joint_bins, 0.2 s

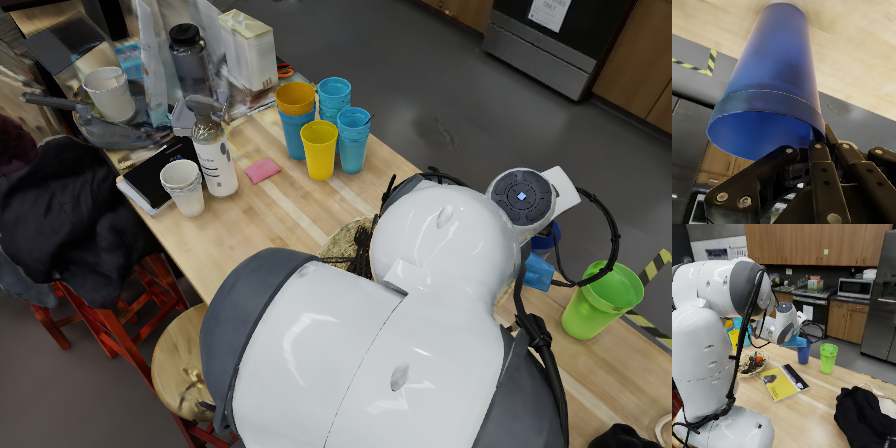R joints 14 0 1 -139 19 177 -26, 607 142 143, 58 17 -80, -36 93 -7, 5. Camera -2 -39 821, 43 46 -78, 73 -68 0

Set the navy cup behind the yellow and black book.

128 128 128 128 128 128 128 1
